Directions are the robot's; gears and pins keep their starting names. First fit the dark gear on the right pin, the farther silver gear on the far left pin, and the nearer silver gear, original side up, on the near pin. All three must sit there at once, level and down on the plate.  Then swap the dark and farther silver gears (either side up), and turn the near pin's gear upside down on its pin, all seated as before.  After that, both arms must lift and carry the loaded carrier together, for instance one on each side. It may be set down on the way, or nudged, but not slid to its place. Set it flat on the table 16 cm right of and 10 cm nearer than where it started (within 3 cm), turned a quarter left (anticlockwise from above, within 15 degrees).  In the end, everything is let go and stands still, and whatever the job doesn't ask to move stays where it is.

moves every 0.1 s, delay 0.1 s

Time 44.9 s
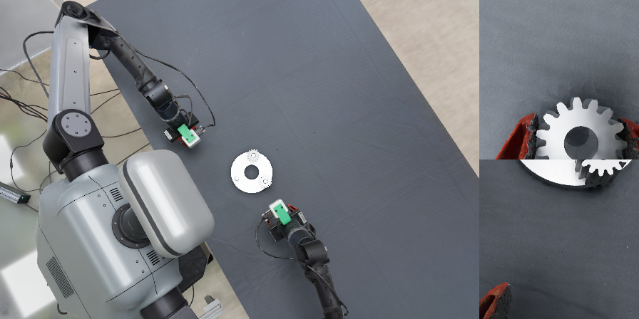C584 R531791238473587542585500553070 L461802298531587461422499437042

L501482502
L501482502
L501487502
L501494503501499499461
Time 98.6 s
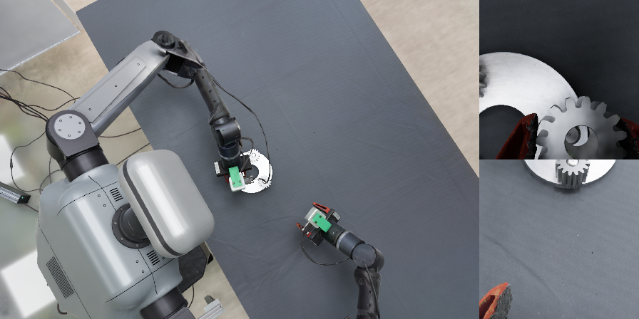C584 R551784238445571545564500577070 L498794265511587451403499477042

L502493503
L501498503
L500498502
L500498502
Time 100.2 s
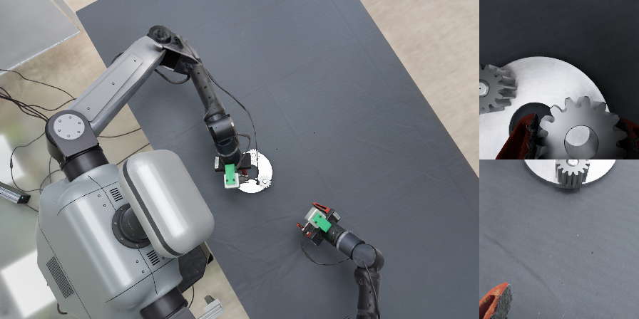C584 R551784238445571545564500577070 L500791268522586453403522495042

L501497508507518477490
L501495509509519476490
L499492508510519475490
L499490508511519474490
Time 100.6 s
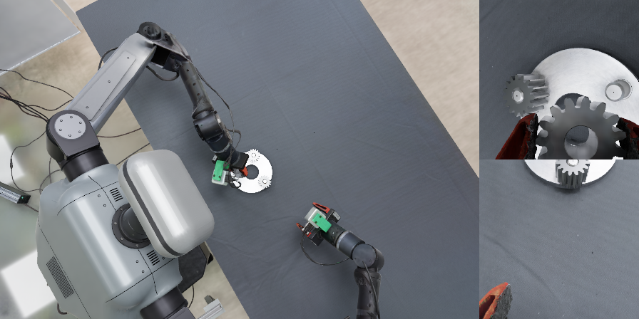C584 R551784238445571545564500577070 L502789271538580454419553526042

L498488507513519474490
L497486507514518474490
L496484505514517475490
L495484505514515477490
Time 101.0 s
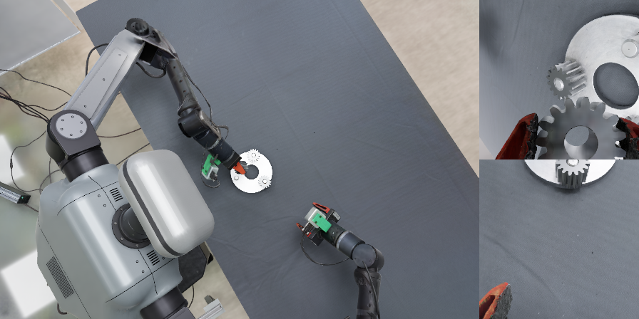C584 R551784238445571545564500577070 L502783274555571456456570557042

L495484504513514478490
L494484503512512480490
L494486504512510484490
L495489502510508487490
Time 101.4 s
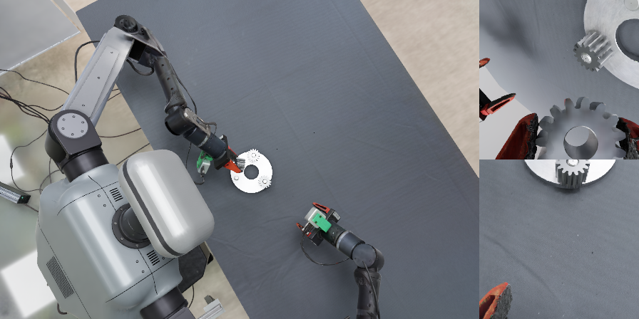C584 R551784238445571545564500577070 L501776275567560456491565575042

L497490501507505489490
L497495500504503494490
L498498500501502498490
hold
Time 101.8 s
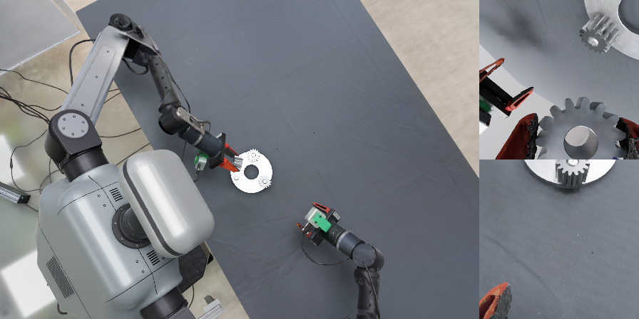C584 R551784238445571545564500577070 L500772275570556456503559581042

hold
hold
hold
R499500501
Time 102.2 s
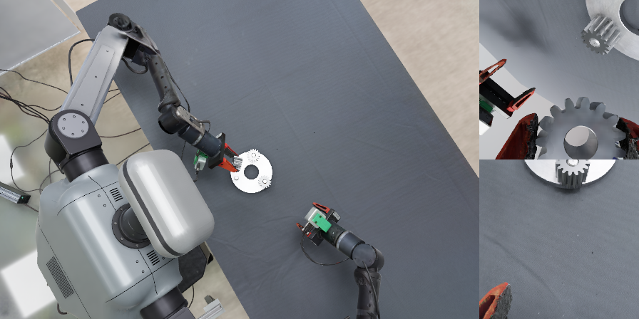C584 R551784238445571545564500577070 L499772275570556456504559581042

R497500502498502502500
R495499505497504504500
R492499507496506507500
R489499510495508509500
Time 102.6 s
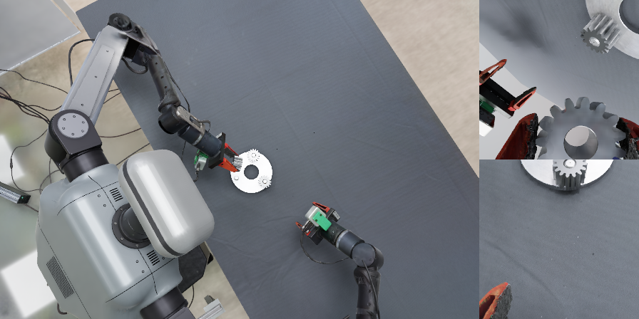C584 R551784239445570545567505574070 L500772276570556456504559581042

R486499512494509511500
R483499513493510514500
R481500514491511515500
R480499515490512516500
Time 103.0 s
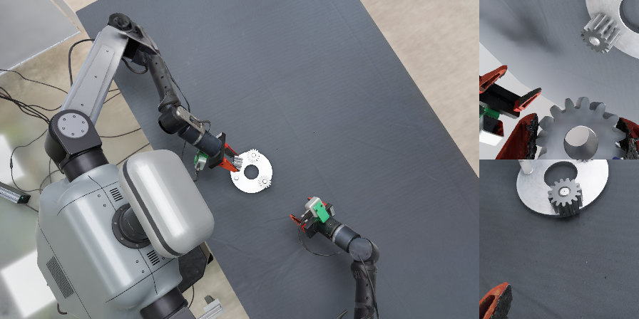C584 R546783244440565547575524562070 L500772276570556456504559581042

R479498516489512518500
R477498517488513520500
R476498518486513520500
R476497517485513521500
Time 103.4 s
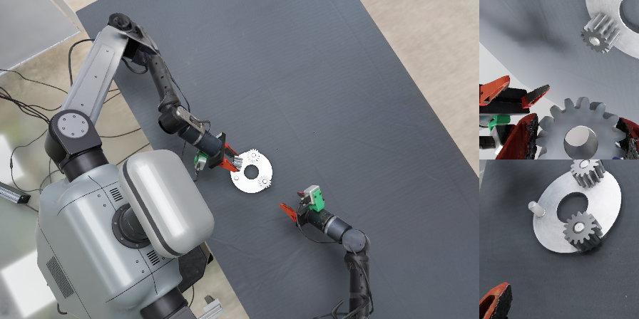C584 R538782250434556549575553539070 L500772276570556456504559581042

R476496518485513522500
R476496518484512522500
R476496518483512522500
R477495518483511523500
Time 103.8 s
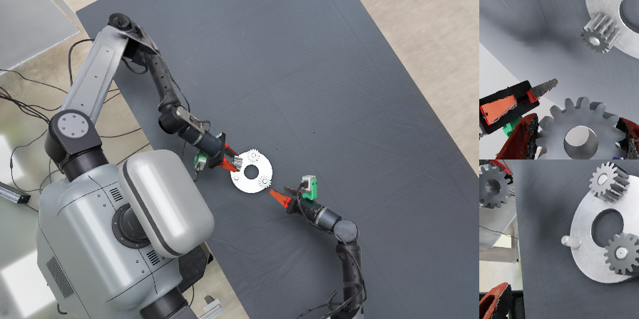C584 R529780257427546551558581509070 L500772276570556456504559581042

R477495516482510523500
R478495516482510522500
R479494516483509521500
R480495515483508521500
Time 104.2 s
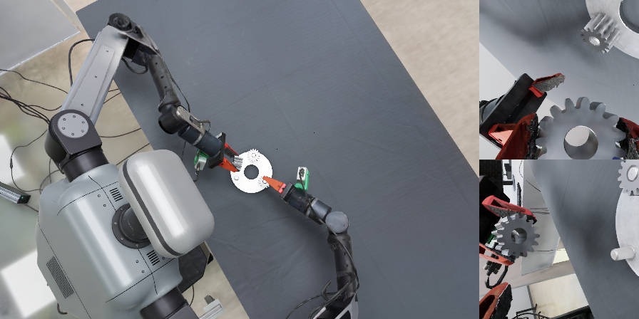C584 R520777264423535552528594478070 L500772276570556456504559581042

R481495514483507520500
R481495513484506518500
R484495512485505517500
R485495510487504516500
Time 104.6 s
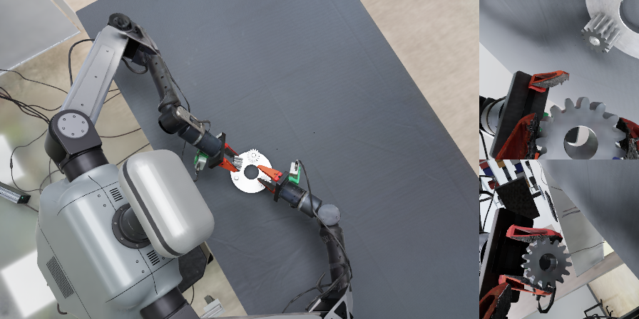C584 R514775269420526554498588453070 L500772276570556456504559581042

R487496509488503514500
R489497508490503512500
R491497507492502509500
R494499504494501506500
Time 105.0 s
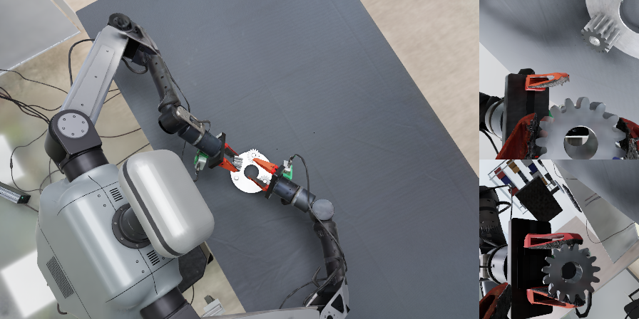C584 R509773272418520554480577440070 L500772276570556456504559581042

R496499503497501504500
R498500501
hold
hold
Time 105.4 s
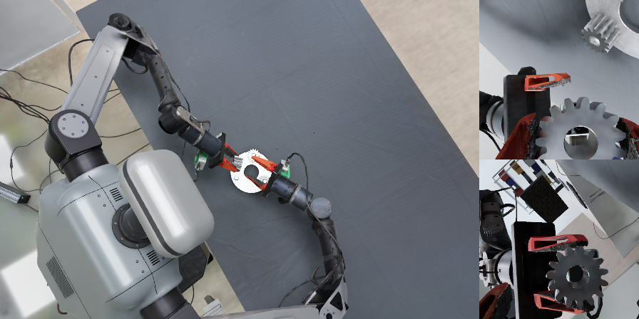C584 R508773273418518554476574437070 L500772276570556456504559581042

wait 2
R496500501499500500490
R492500502499500500490
R490500502500499500494
R490500502
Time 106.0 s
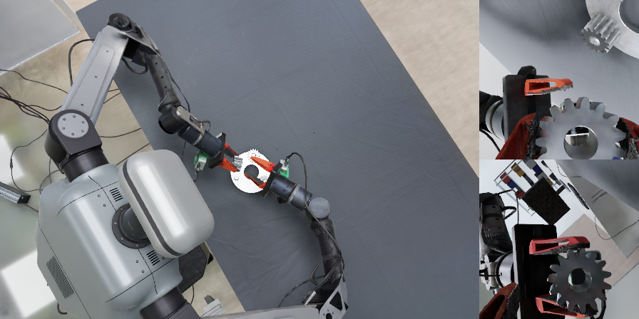C584 R507773274418518554474573437061 L500772276570556456504559581042

R490500502
R491500502
R492500502
R493500501
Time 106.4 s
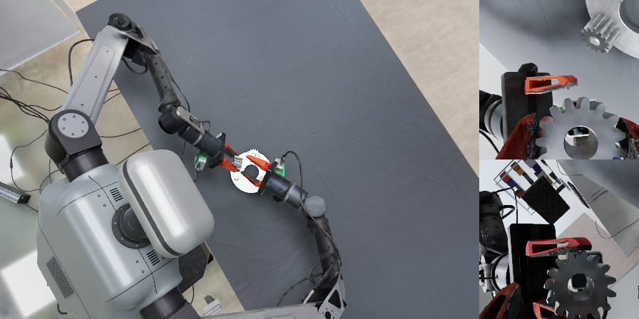C584 R504773275418518554474573436060 L500772276570556456504559581042

R493500501
R493501501
R493500501
R494500501
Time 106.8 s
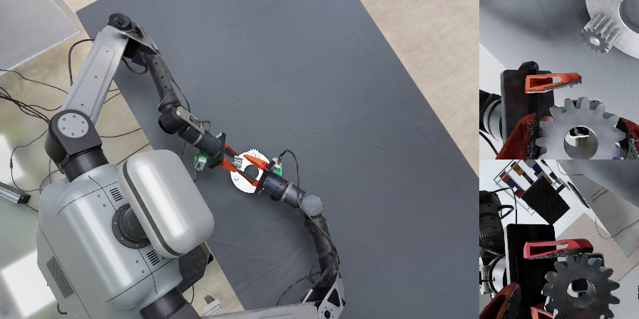C584 R502773275418518554474573436060 L500772276570556456504559581042

R495500501
R495500501
R494500501
R494500501
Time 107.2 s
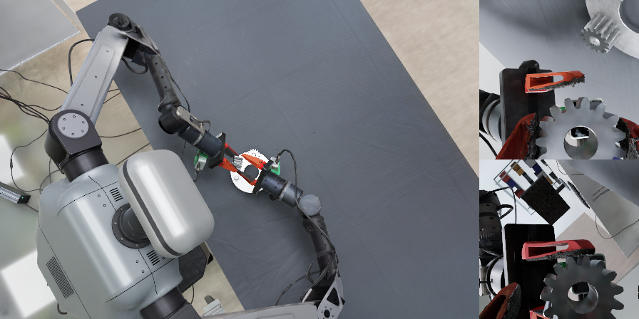C584 R501773276418518554474573436060 L500772276570556456504559581042

R494500501
R495500500
R495500500
R494500501
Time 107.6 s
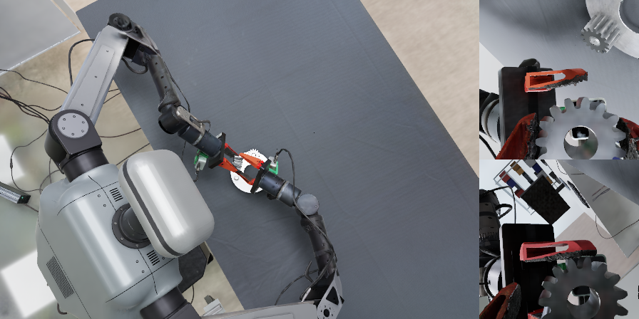C584 R499773276418518554474573436060 L500772276570556456504559581042

R495500501
R497500500
hold
hold
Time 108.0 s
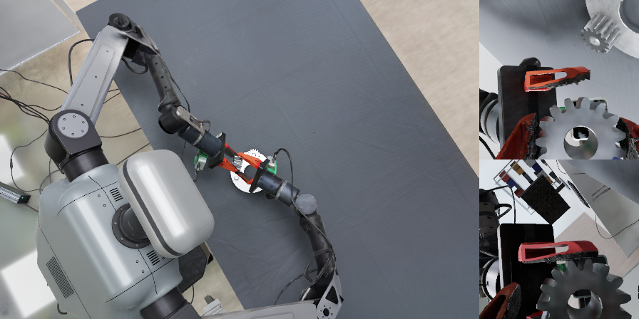C584 R498773277418518554475573436060 L500772276570556456504559581042

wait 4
R499500500500500500494
R498500499500500500494
R499500500500500500460
R500500500500501500460
R501501500500501500460
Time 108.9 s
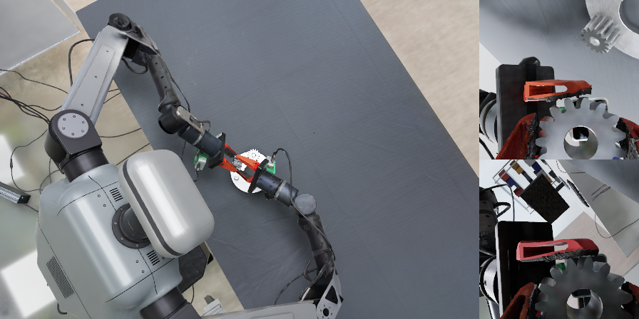C584 R497772276418518554475573437042 L500772276570556456504559581042

R501501500500500500460
R501501500500500500460
L500500500500500500528
L500500500500500500528
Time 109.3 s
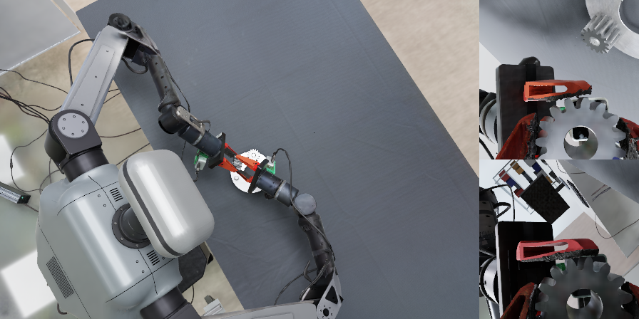C584 R497773276418518554475573437042 L500772275570556456505559581043

L500501500500500500524
R501498501 L499503500500499501506
R502497501 L499503500
R502497501 L499502500
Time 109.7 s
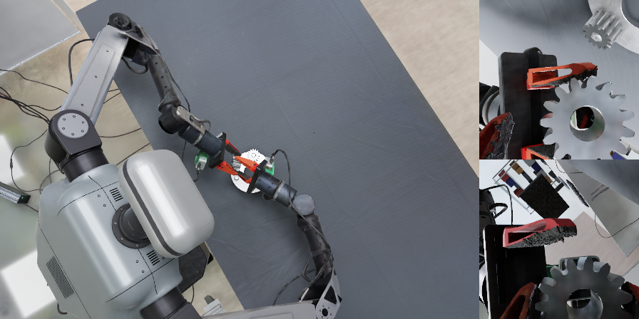C584 R497774276418518554474573436042 L500772276571555456505558581069

R501498501
L495498503
L491494505
L489492508
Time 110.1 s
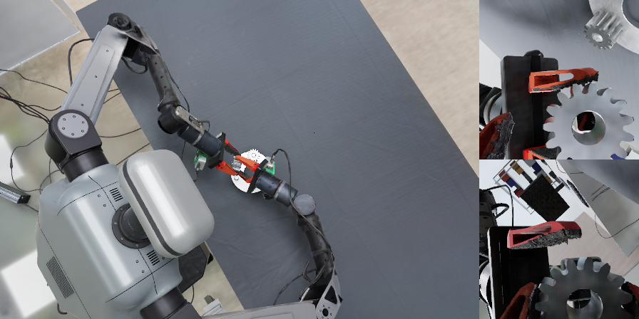C584 R497773276418518554474573436042 L499771276571555456505559581069

L488493509
L489492510
L489492510
L490491510
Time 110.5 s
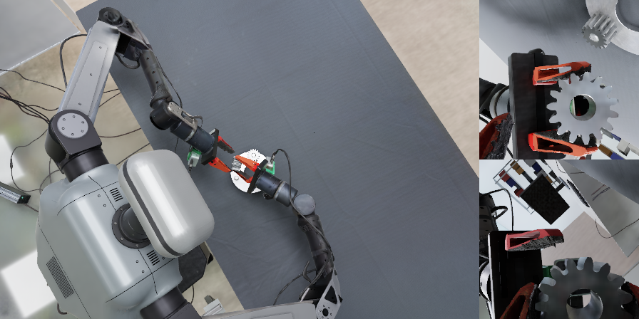C584 R497773276418518554474573436042 L494768278571555456505559581069

L490491510
L494494507
R500503498503497493490 L496500507497496505486
R500506497506493486490 L497503507494493511486
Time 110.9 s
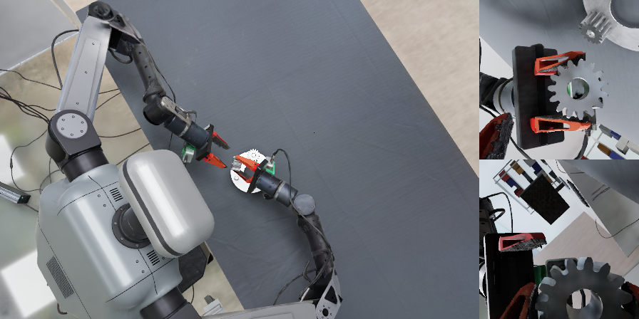C584 R497774276418519554476573437042 L491766280570556456503560580066

R500507496507491483490 L498502508493492513493
R498505497507491484490 L499501508493491513500
R497505496508490484490 L499501508493491513500
R497505496508490483490 L499501507493492513500
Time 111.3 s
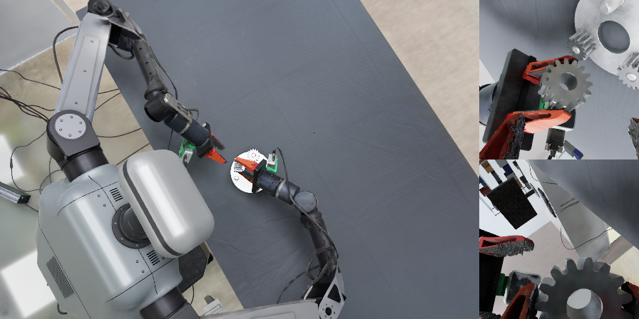C584 R498777275418533547500582442042 L489767282564564457481567572056

R498505497507491483490 L500502508493491513500
R498505497508491484490 L500502509493491513500
R498505496508490484490 L499502508492491513500
R497506496507490483490 L500502508492491513500
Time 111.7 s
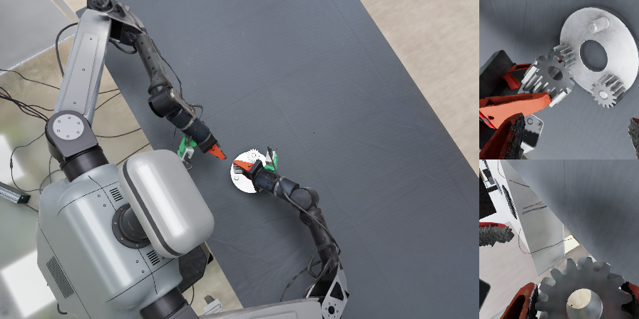C584 R498779274422546542523584451042 L487769284556571456461569562056

R498505497508491483490 L500502508493491513500
R498504497508491484490 L500501509493491513500
R498505496507491484490 L500501508492491512500
R499505497507491483490 L500502508492491512500
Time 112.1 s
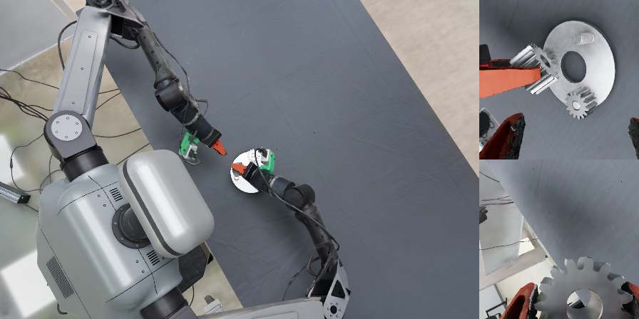C584 R498782272429560538549580465042 L486770287546576454441565547056

R498505497508491483490 L499503509492491514500
R498505497508491484490 L499502509493491514500
R498506497508491484490 L500502509493490513500
R499506498508491483490 L500502508492491513500
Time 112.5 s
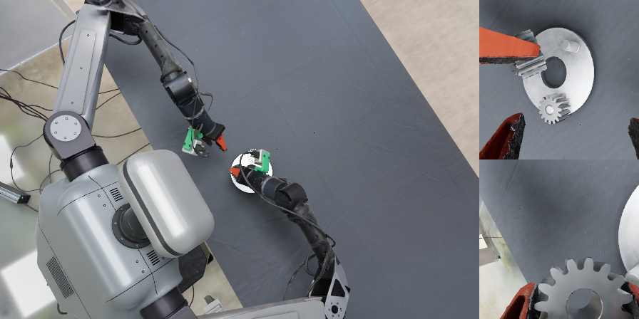C584 R499785270442573536573566481042 L485771289535579450421554530056

R498506498508491483490 L499503509492491513500
R498506498508491484490 L499503510492490513500
R497507497507491485490 L499502509492490513500
R497507497507491486490 L500502508493491512500
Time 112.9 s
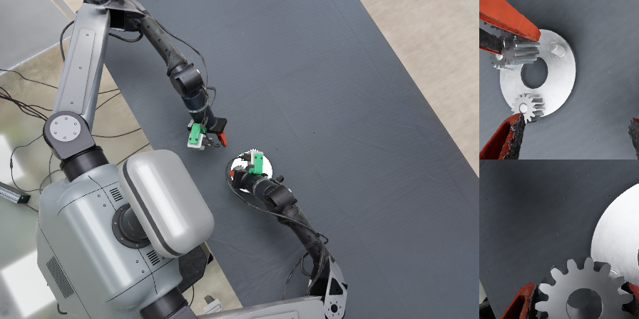C584 R500787270457582538588547497042 L483773291526578444409540513056

R496505498505494491490 L501501506496494508500
R496505498504495492490 L500502505496495507500
R498505499505495490490 L499501505495495508500
R497505499505494491490 L499502505496494508500
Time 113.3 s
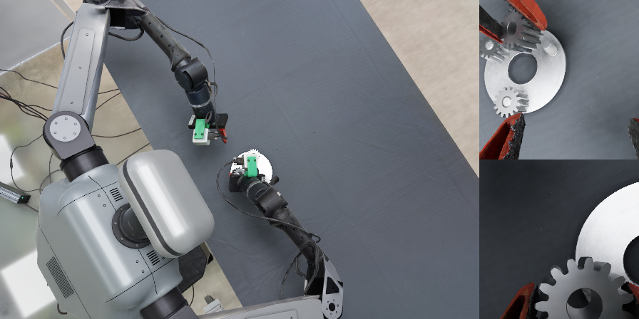C584 R500790268467586540594533506042 L483773293521577440404528502056

R496504499504495494490 L500502504497496506500
R497503500504496494490 L499502504497497505500
R498503500504496493490 L500502504497496505500
R497503500504496494490 L499502503497496505500
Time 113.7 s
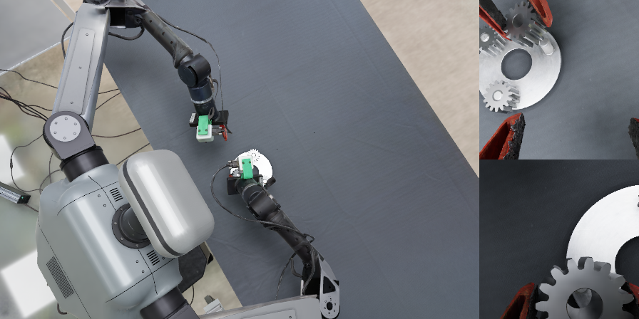C584 R500791268473587542596523513042 L483773294518576437402520496056

R497503500504497495490 L499502503497497505500
R498504500504497494490 L499502503497497505500
R498503500503497495490 L499502503498497504500
R497503500503497496490 L498502503498497504500
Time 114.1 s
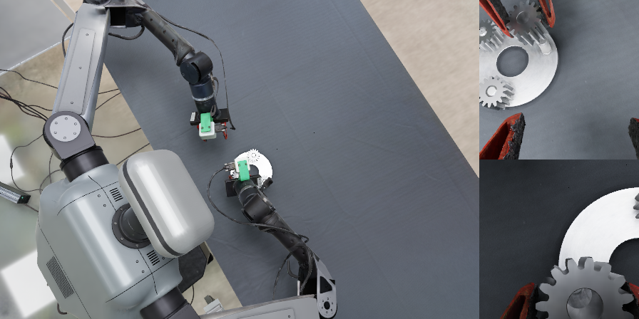C584 R500793267479587544597515518042 L483774295516574435401513491056

R498502501503497495490 L498502503498497505500
R498503500503497495490 L499502504498497506500
R497503500504496495490 L499502503497497505500
R497503500504496494490 L499502502497497505500
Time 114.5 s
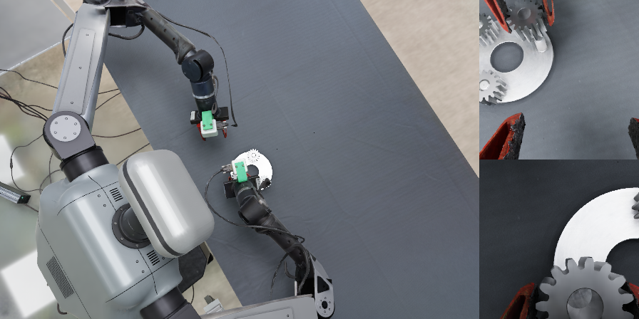C584 R500794267483587546597508522042 L482774296514573433401507487056

R498503499503497494490 L499502502497497505500
R498502500503498496490 L499502502498497503500
R497500502 L499502502
R498499501
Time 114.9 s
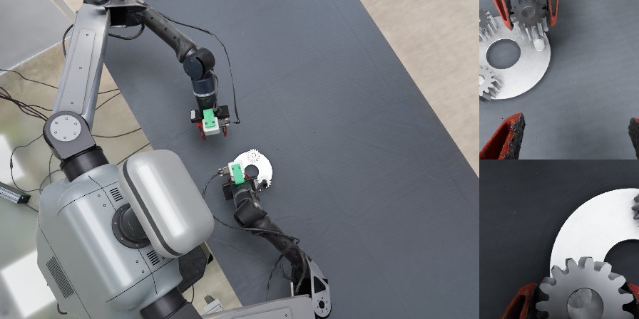C584 R500795267487587547597501525042 L482774297513572431401502484056

R498499501
R499499502
hold
hold
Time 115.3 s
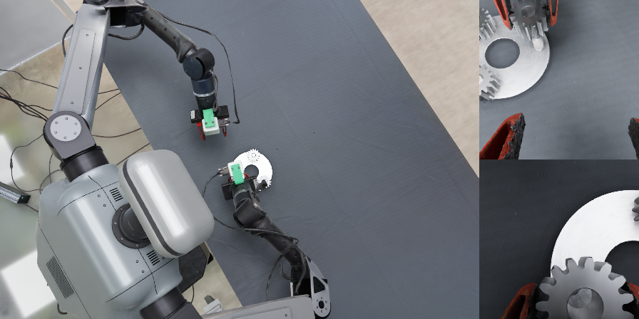C584 R500795267487587548597501525042 L481775297512571431401501483056

hold
hold
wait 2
R499501500
R499503500
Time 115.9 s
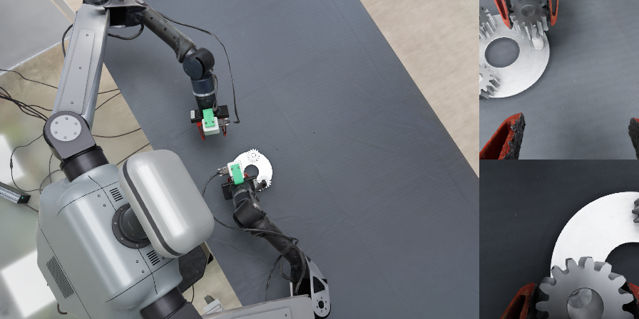C584 R500795267487586549597500526042 L481775297513571431401501483056

R499504500
R500504500
R501504500
R502505500
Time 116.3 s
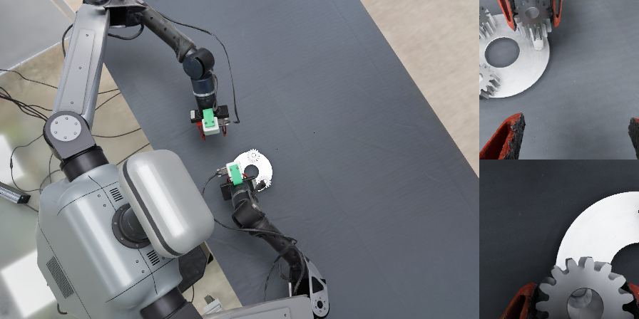C584 R499796267486586549596500526042 L481775297513571431401501483056

R501505500
R502505500
R502505500
R502504500
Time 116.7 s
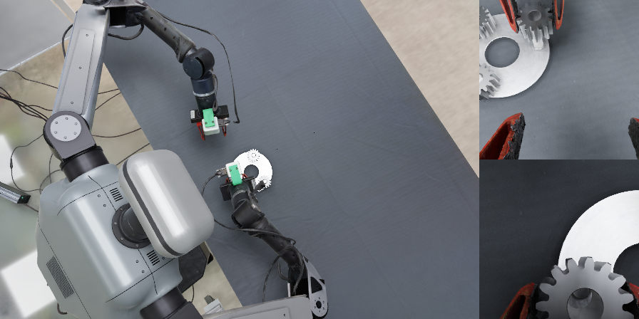C584 R498797267486586549596500527042 L481775297513571431401501483056

R502503500
R502502500
R502501500
R502501500
R503502500
R502501500
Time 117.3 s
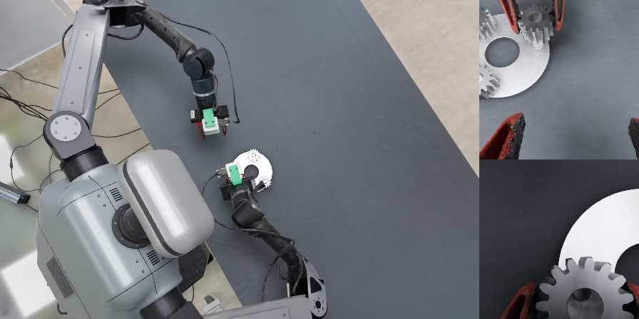C584 R498798267486586549596500526042 L481775297513571431401501483056

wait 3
R501502500
R502503500
R501503500
R501503500
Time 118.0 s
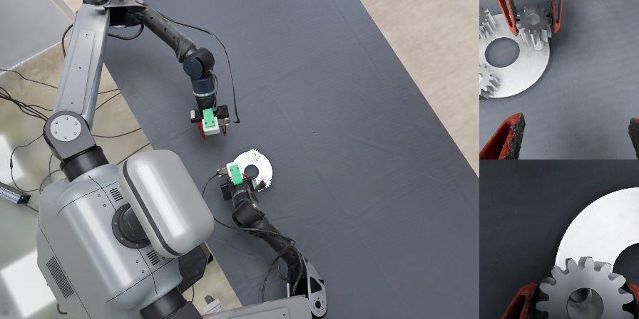C584 R499798267486586549597500526042 L481775297513571431401501483056

R501503500
R500503501
R500504501
R499503501
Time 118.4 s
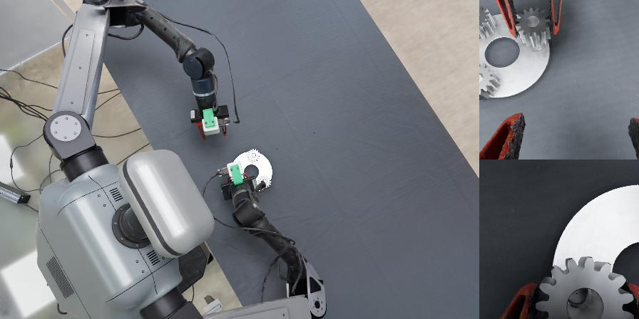C584 R499800267487586549597500526042 L481775297513571431401501483056

R499503501
R500503501
R501504501
R501504501
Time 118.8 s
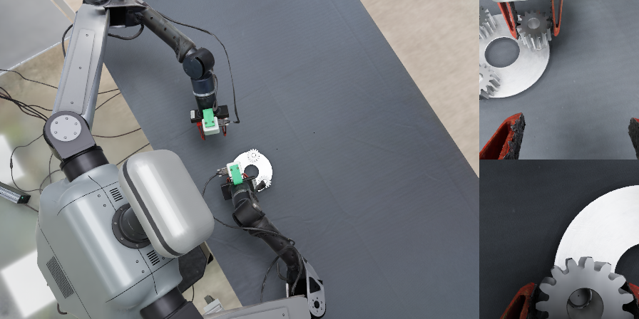C584 R499800267486586549596500526042 L481775297513571431401501483056

R502503501
R502503501
R502503501
R502503501
R502503501
R502503500
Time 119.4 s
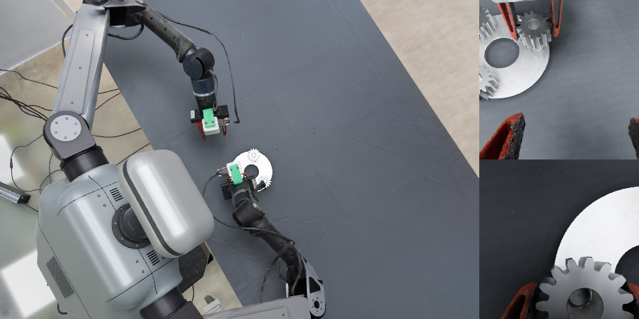C584 R499800268486586549596500527042 L481775297513571431401501483056

R502503500
R502503500
R502503500
R502503500
hold
R500497499
R500497500
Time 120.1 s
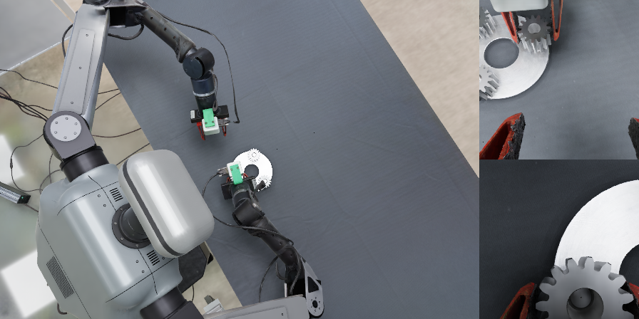C584 R499802267487586549597501526042 L481775297513571431401501483056

R500498500
hold
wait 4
R500506500
R500512500
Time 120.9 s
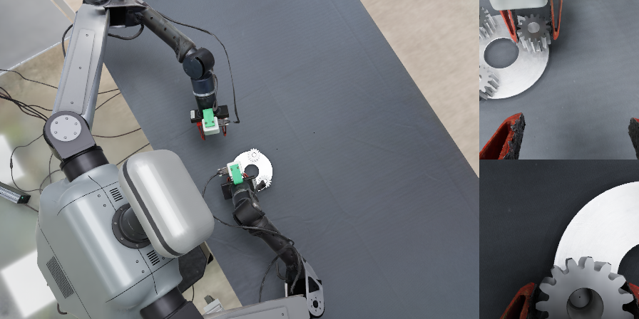C584 R499802267487586549597500526042 L481775297513571431401501483056

R500516499
R500511499
R499505499499501501517
R500502500499500501517
